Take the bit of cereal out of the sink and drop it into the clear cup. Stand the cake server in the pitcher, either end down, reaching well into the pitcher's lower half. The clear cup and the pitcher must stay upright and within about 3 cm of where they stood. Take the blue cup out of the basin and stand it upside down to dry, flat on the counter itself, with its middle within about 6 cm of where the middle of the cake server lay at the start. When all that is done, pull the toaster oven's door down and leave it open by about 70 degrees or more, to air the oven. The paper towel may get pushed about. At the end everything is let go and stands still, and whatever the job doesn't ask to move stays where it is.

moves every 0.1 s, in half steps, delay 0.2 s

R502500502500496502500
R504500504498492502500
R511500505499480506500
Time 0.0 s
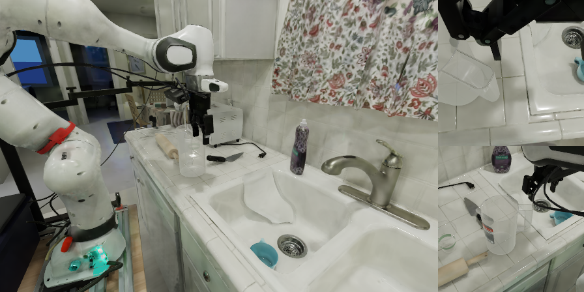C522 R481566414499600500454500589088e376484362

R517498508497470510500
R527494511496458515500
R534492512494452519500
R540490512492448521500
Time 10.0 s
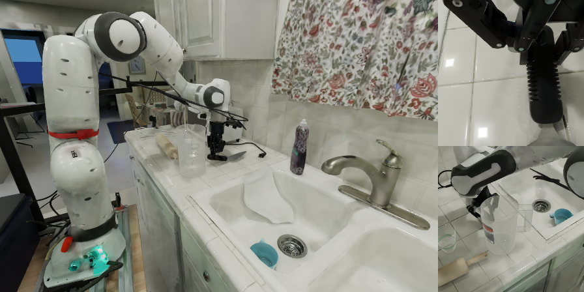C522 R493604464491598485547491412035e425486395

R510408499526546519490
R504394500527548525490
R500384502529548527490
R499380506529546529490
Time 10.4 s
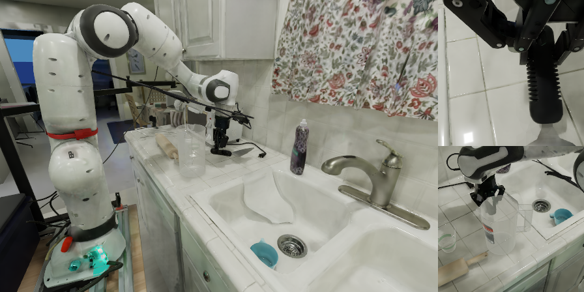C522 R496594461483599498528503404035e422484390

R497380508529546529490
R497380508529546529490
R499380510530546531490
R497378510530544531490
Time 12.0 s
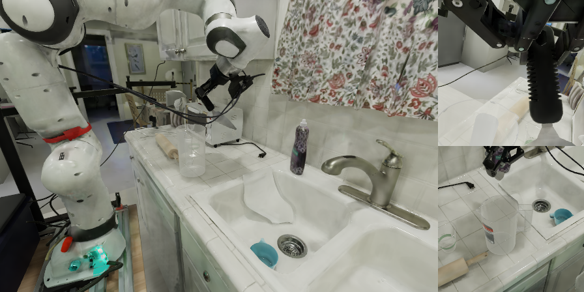C522 R478529459444559558445526421035e406480375

R442388504518516554490
R450420504518512550490
R458444505517510544490
R468460504514506539490
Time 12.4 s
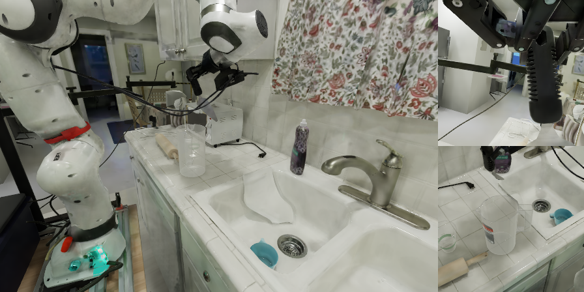C522 R469512459437537568431514429035e402480373

R478466502514504531490
R482466500514504531490
R484466498515504530490
R485466496515504530490
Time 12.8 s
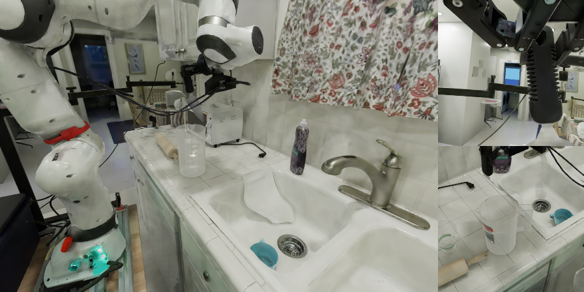C522 R464511459434524571428507431034e399480372

R487468495515504526490
R489466495515502525490
R496466496512502517490
R500466498510502513490
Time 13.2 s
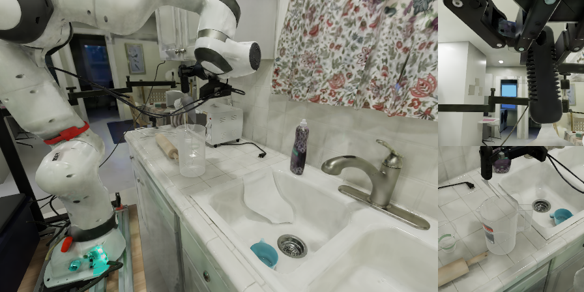C522 R462511459433513573427501432034e399480372

R502466498507502509490
R504464498507500507490
R504464498507500505490
R504464498507500505490
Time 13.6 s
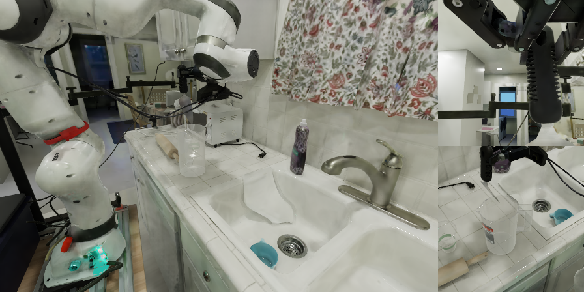C522 R461511459433511573426500432034e398480371

R506472499505500506490
R506482499
R504490502
R504496504
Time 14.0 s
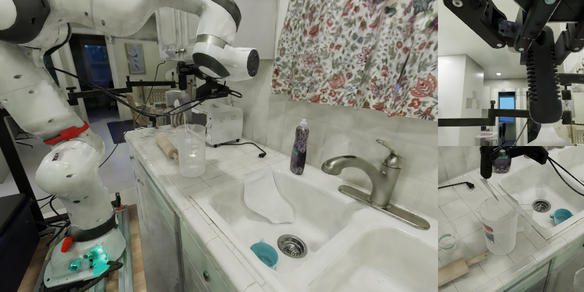C522 R461507458433507574426500433034e398480371

R502498504
R502500504
R502502504
R502502504
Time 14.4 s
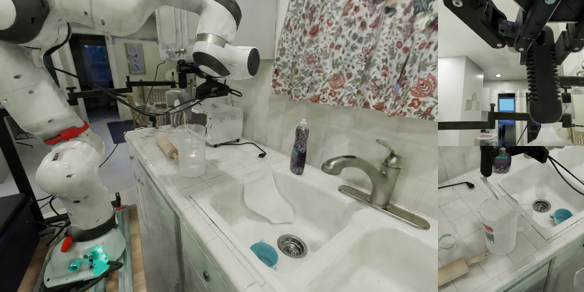C522 R461506458433507574426500433034e398480371

R502504502
R502502502
hold
hold
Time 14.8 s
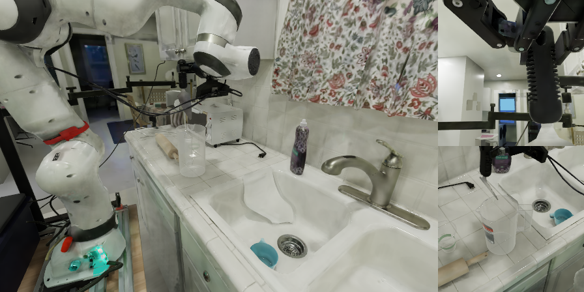C522 R461506459433507574426499433034e399480371

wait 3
R502518496
R501534494
R503564492500502498490
R503590488
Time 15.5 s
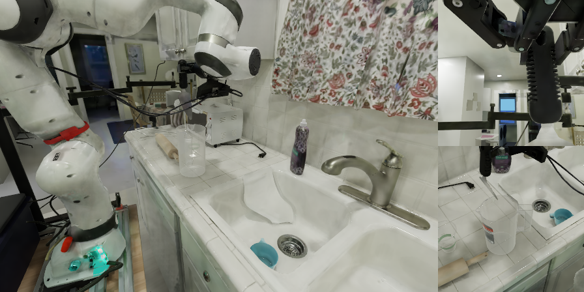C522 R462507459433506574426499433034e400480371

R502606486499502494490
R503614488497504492490
R501618490495504491490
R499618490495504491490
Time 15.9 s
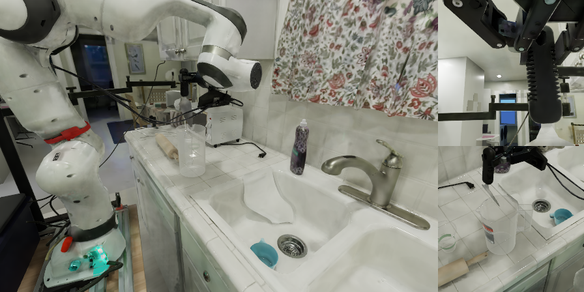C522 R463518458432506573426498432034e403480372

R497592490497504490490
R495594492495504489490
R493598495494506487490
R492610497492506487490
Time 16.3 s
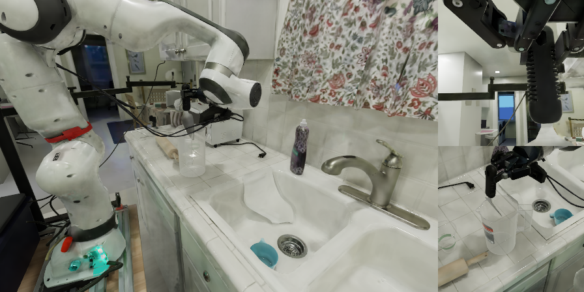C522 R464531457433508574425497433034e406480373

R490590497493504489490
R486590500493504489490
R486586502492504487490
R484584502492504485490
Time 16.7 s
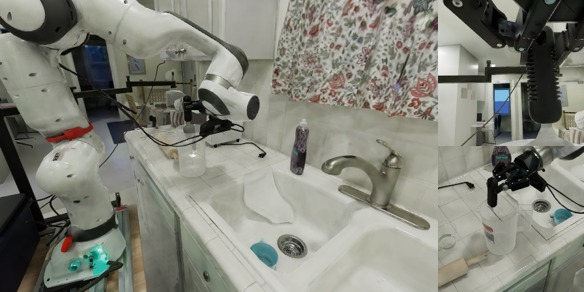C522 R465542457436512576423497436034e408480374

R482572500492502487490
R482564500492502487490
R482558500492502487490
R482554500492502487490
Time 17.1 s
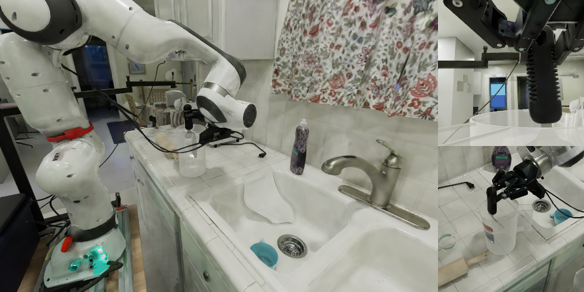C522 R464550458438515577422498438034e409480375

R482548500492500487490
R482546498493500489490
R481538496493500489490
R481540496495500489490
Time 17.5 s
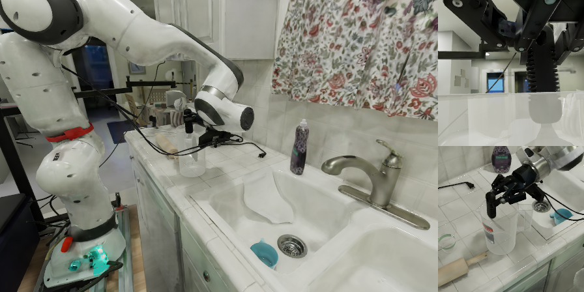C522 R464554459439518577421498439034e409480375

R481540496495500489490
R481538496495500489490
R483534496495500489518
R483528494495500489518
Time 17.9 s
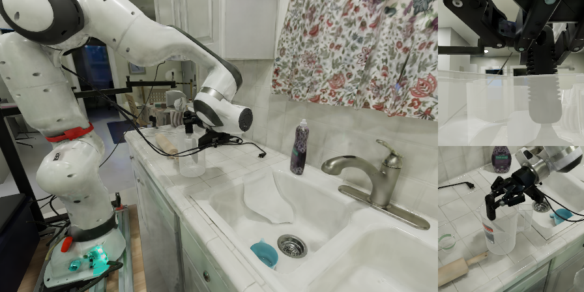C522 R464557460440520578421498439034e409480375

R483526494495500491518
R483524492497500490511
R483524492497500490500
R483520492497498492500
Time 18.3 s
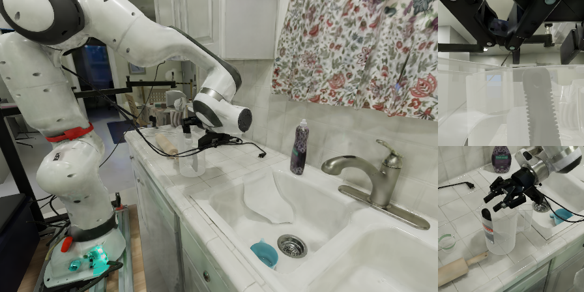C522 R464558460441521578420498440053e408480375

R487512493497500494500
R493506495
R499500494
R502500496
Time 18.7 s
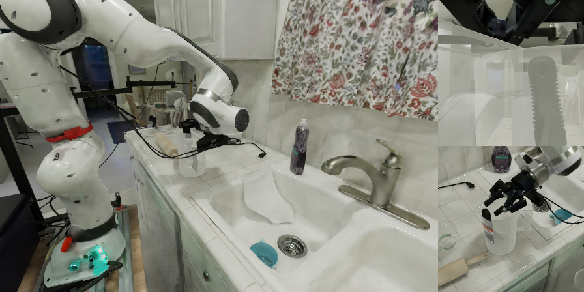C522 R462560460441524577421500439053e407480375

R504500498
hold
hold
hold
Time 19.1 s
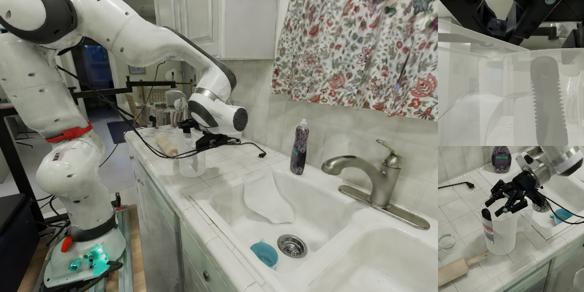C522 R462560459442524577420500440053e406480374

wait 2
R508494495
R511488489498500500500
R523474475494502501500
R532460464490504499500
R545452451482508500500
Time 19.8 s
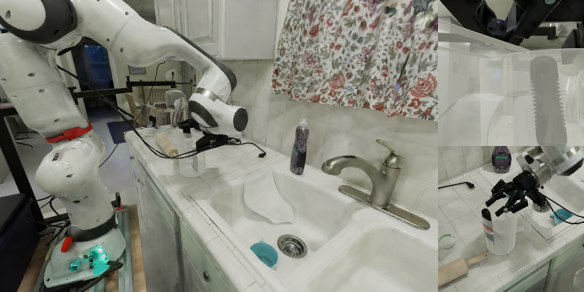C522 R462560458442525578420500440053e405480374

R552450440476510501500
R557468435468516502500
R559486435462520502500
R562504439456524501500
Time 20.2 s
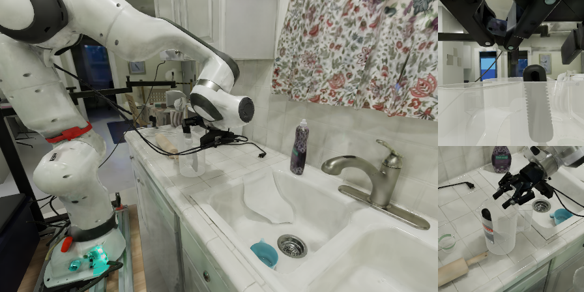C522 R470557450447535577417496444053e403480373

R566516442452526499500
R566522444452526499500
R568522444452526499500
R568522446452528499500
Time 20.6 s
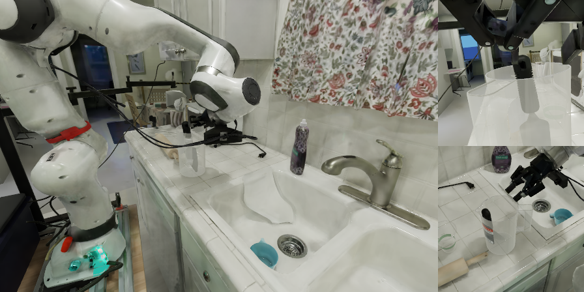C522 R479560440456553573411486456053e400480372

R568524446449528498500
R568526446449528498500
R570528446451528497500
R552516464466522500500
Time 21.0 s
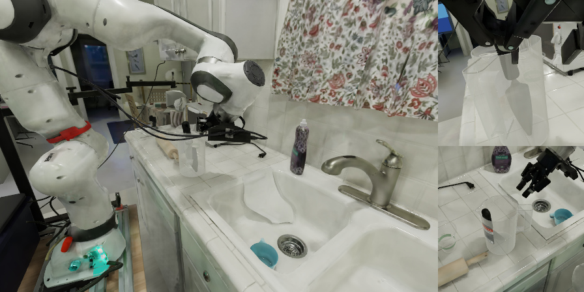C522 R488566431466571562406480472053e399480373

R552522464468520500500
R558532461468522500500
R556534464470520501500
R558540463470520501500
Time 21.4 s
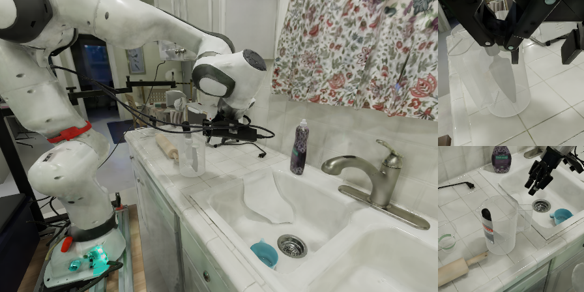C522 R495571423474582551403479485053e399480374

R564546461468520502500
R564548461470520501500
R566550458468522502500
R570554456468522500500
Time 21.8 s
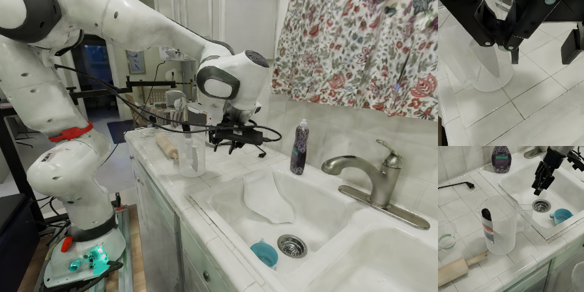C522 R502578416479590539402479496053e403480375

R568552458468522500500
R568552460468522500495
R570554458468524500495
R568552460470522499500
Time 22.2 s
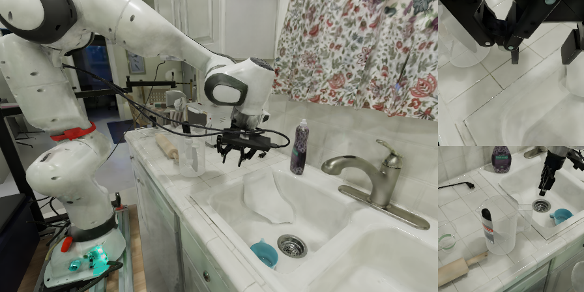C522 R510586408483595525402480508051e410480376

R570554458470522499500
R570556458468524498500
R568554460470524497500
R562562463470524497500
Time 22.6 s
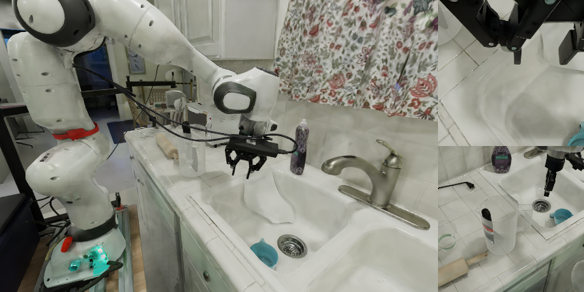C522 R518595400486599510403484519047e418482377

R556570464470524497500
R551570466470522497500
R539578471472522497500
R532584476472522497500
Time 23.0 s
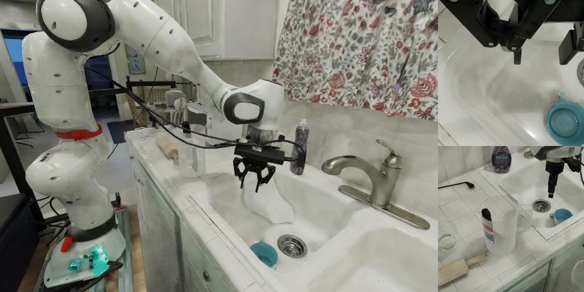C522 R524604393488599495405490530047e427484377

R524588479471522495500
R518592480469522495500
R512594479471520495500
R510592479471520495500
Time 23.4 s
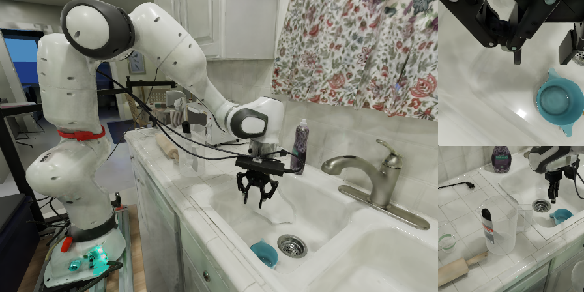C522 R526617388488598482408496538047e435488378

R510572483477518494500
R510562485479516494500
R513552487481514494500
R513546487483514494500
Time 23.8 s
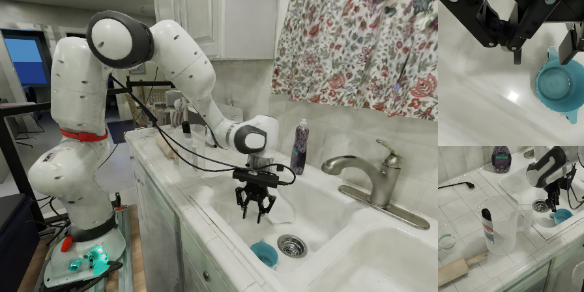C522 R525629385487595471410501544047e443492380

R515542490485512494500
R515536490487512495500
R515528492489510495500
R515524494489510495500
